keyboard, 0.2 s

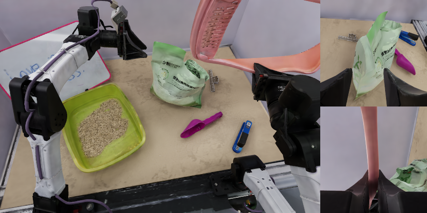R 278 384 395, 24 13 96, 4 99 -15, 9. L -60 456 567, 99 11 7, 8 -12 -99, 50. Camera 749, 0 82 57, 100 0 0

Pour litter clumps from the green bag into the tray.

R> x9 L> d15 f1
